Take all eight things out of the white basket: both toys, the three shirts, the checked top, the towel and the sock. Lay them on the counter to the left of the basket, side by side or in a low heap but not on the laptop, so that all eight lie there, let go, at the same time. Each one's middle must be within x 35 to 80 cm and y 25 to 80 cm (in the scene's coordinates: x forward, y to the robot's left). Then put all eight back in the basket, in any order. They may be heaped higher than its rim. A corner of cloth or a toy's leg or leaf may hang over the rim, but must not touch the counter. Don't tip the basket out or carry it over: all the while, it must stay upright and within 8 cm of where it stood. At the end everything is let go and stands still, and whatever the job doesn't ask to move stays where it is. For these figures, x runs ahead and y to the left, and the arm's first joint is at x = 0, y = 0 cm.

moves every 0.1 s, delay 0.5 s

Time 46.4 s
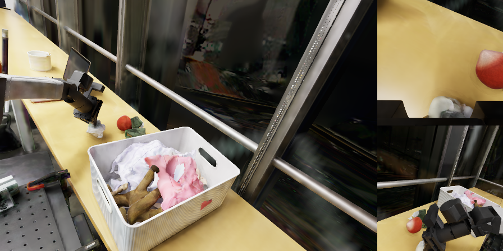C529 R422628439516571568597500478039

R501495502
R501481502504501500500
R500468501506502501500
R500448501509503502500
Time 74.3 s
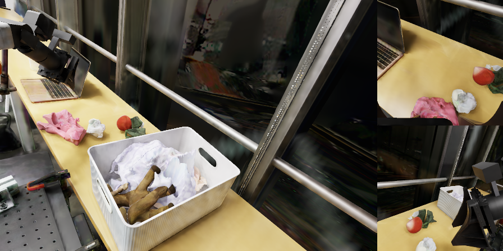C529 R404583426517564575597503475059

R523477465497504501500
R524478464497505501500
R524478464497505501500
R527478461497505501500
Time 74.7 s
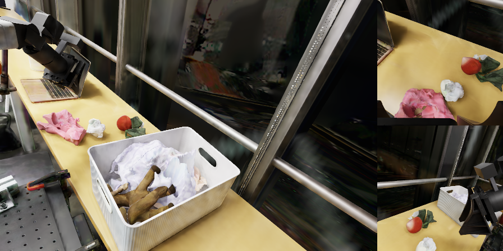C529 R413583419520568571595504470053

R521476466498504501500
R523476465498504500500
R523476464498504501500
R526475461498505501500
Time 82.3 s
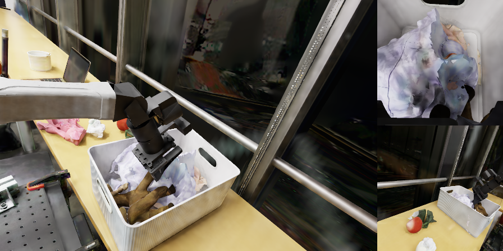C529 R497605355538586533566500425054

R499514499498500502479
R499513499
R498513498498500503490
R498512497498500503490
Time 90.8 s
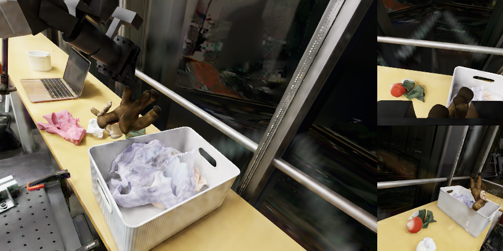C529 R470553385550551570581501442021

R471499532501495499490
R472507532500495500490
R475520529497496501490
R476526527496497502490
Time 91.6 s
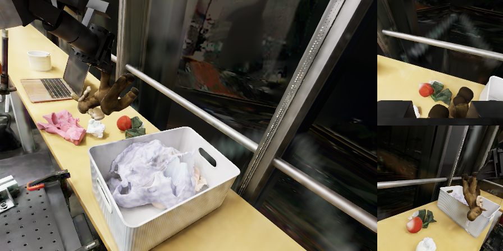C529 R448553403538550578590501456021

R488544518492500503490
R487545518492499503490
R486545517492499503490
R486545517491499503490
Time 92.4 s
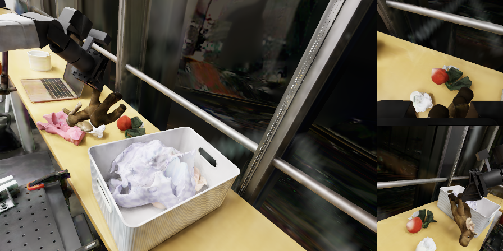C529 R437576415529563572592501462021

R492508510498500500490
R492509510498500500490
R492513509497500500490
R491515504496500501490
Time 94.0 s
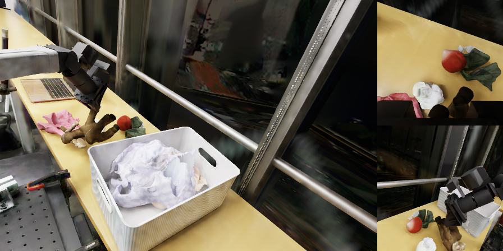C529 R431602424522576561593501464021

R495503499
R497502499
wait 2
R502500501
R501499501
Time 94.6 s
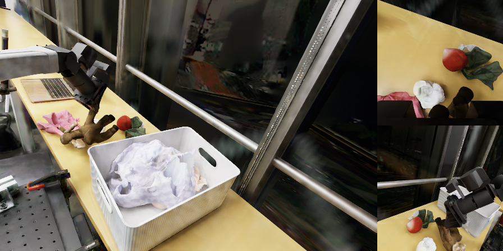C529 R429602424522577560593501464021

R501498501
R501498501
R501498501
hold
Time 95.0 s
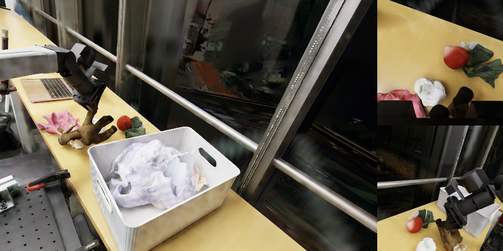C529 R429603423522577559593500464021

hold
hold
R501502499500502502490
R501504498500504504490
R501505497500506505490
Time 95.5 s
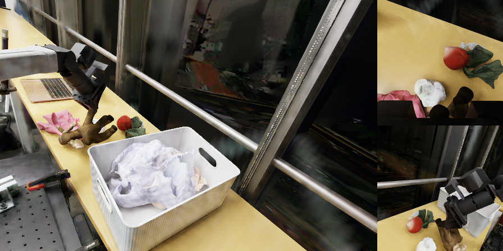C529 R429603423523577560593500464021

R501506496499507506490
R501508495499507507490
R503509494499508507490
R504508493499508507490
R504508493499508507490
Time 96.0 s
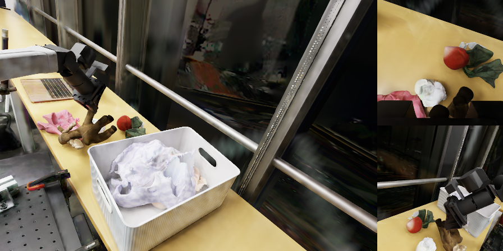C529 R429603424523577559592502462021

R502508493498506506490
R501508494498503505490
R500507495498501503540
R500506497498501502540
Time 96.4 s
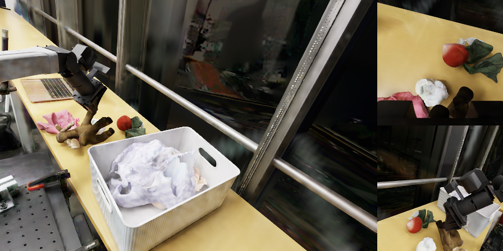C529 R429604423523578558589507456021

R500505497499500502536
R500505497499500502515
R500505497
R500505497
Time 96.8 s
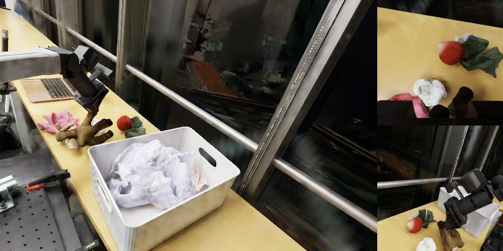C529 R429605422523579557587510452024

R499504497
R498504498
R498488499503500500500
R499471500507500498500
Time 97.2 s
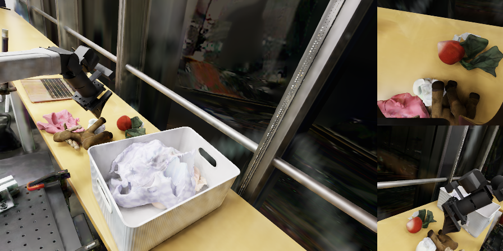C529 R430605422523579557587510451061

R501448500512502496500
R503422502519502494500
R504421505519502494500
R514417496521505493500
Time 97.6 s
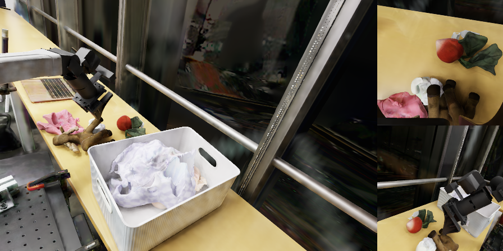C529 R430607421522580555586510451061

R523422486520509493500
R530440475516512494500
R535451471513514494500
R535461471511514494500
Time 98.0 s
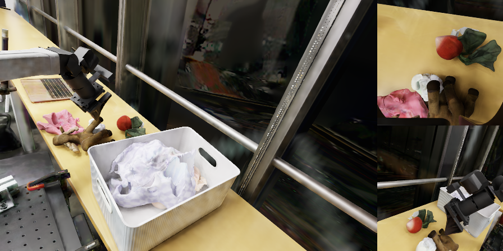C529 R429602419522579557586511450061

R535470471508514494500
R534474470507515494500
R534474469507515494500
R534473468507515494500
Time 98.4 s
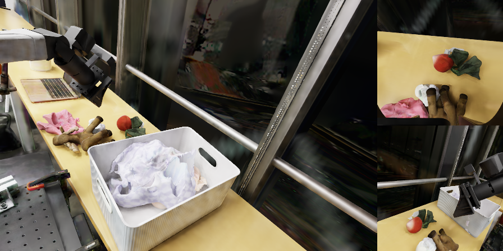C529 R435586414529570565582516446061

R535471467507515494500
R535471468507516493500
R534472467507516493500
R533474466506516493500
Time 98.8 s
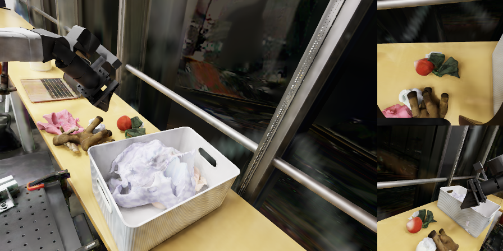C529 R445585404539569561574516435061

R533475466506516494500
R534475466506516493500
R534475465505516493500
R533476465505516493500
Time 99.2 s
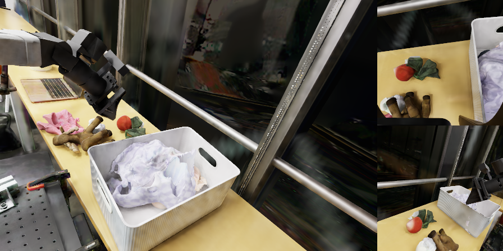C529 R455584393548568555564516425061

R533475465505517493500
R533476464504517493500
R532476464504517493500
R532477463504516493500
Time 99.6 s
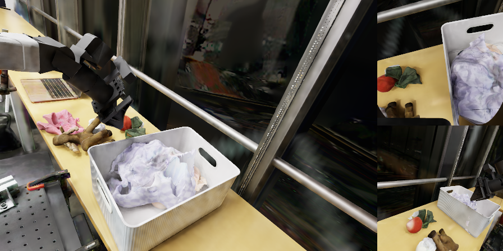C529 R466584380558567546550515415061

R532478463504516493500
R532479463503516493500
R531484464503516493500
R528488468503515493500
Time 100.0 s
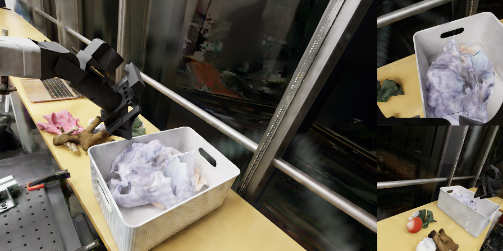C529 R475583371564566538538515409061

R525492473502513493500
R520493479502511494500
R515495487502508494500
R511498493502505494500
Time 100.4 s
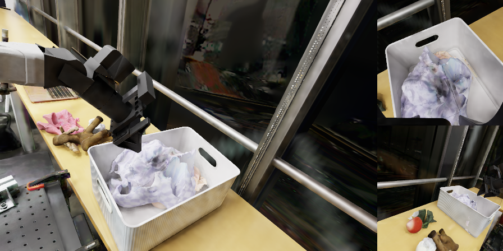C529 R485584359570566527523515404061

R508501495502504495500
R508499496502503495500
R509494497502503494500
R509492497502503493500
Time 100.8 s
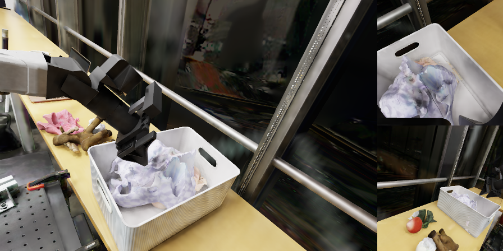C529 R492585350574564518511515402061

R508493498502503494500
R507495497501503494500
R507492497502503494500
R507490497502503494500
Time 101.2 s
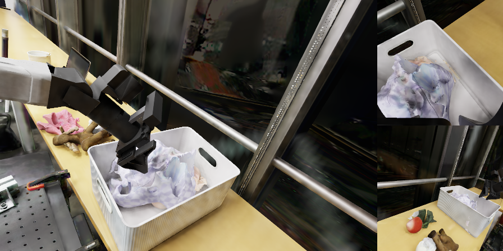C529 R493590349574565517509515402061

R507487497502502495500
R507484498502502495500
R506484499501502495500
R505485500501502495500
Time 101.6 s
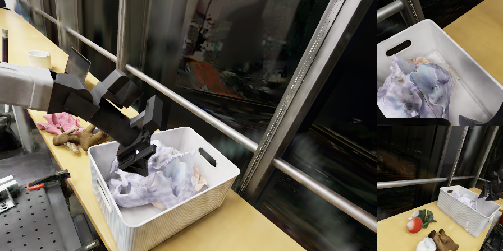C529 R493592349574565517509515402061

R504486500501501495500
R502487501501501496500
R501489501
R500491501
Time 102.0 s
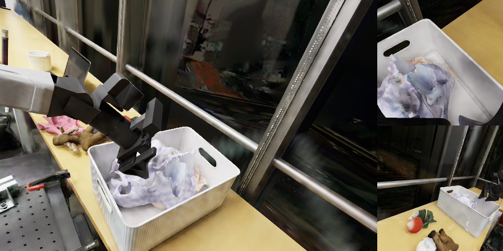C529 R494593348575564516508516402061

R500493501
R500495501
R500498501
hold
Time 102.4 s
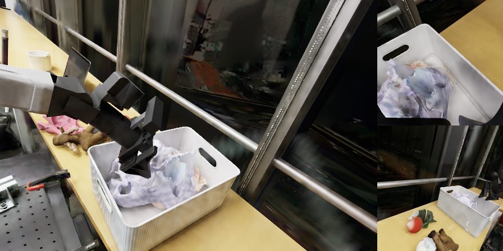C529 R495592348577562515507515401061

hold
hold
hold
R506510505
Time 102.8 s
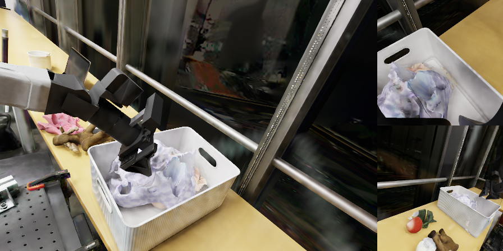C529 R496590348578561515506516401061

R513519509
R519531513
R523544516
R517546512498499504500
R513545508498499504500
R510538507
R510534508
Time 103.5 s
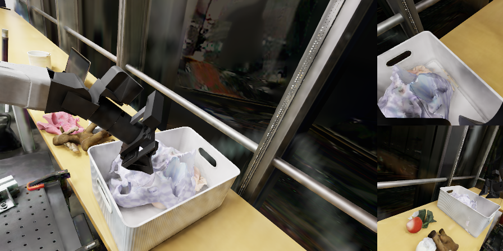C529 R497588349579559516507517402061

R507538506
R503543503498499504500
R500545501497499505500
R498543501497498505500
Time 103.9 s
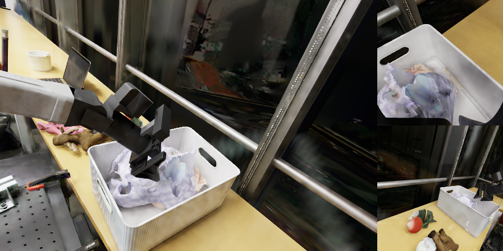C529 R502598352579559515507517402061

R498542500497499505500
R497541500497499505500
R497541500497499506500
R497542499497499506500
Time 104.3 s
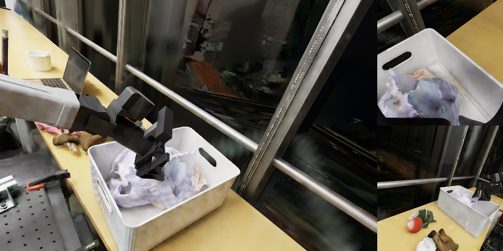C529 R505599354581557517507519402061

R497540498496499506500
R496538498496499506500
R495535498496499506460
R495534497497499506460
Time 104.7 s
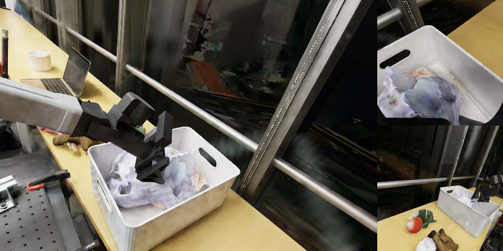C529 R505602354581556517507519402061

R495534497497499506460
R495531497497499506476
R495522499497499505500
R497509500
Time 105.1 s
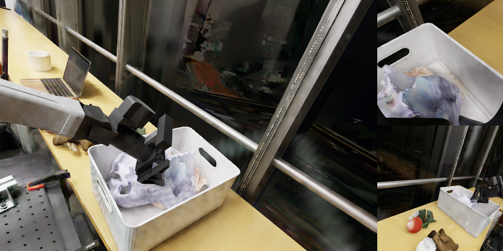C529 R505604355581556517507519402046

R497503500
R497501500
R497501500
R498501499
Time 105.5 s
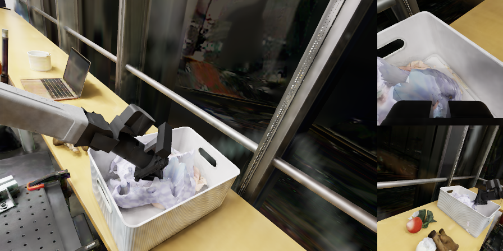C529 R505611354579560515507517402000

hold
hold
hold
hold
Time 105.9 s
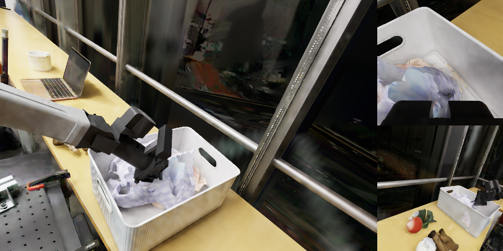C529 R505612354578560516507517402000

hold
hold
R500499500500500499540
R500499500500500499540
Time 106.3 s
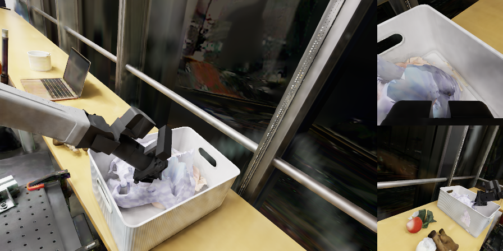C529 R504613354578561516507516402000

R500499500500500499540
R501498500501500499535
R500496504501499499518
R499495506502498499509
R499495506
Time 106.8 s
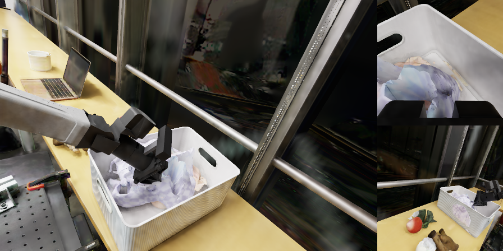C529 R504613354578561515507516402018

R499496506
R499496506
R498499505500498500500
R496502504499497501500
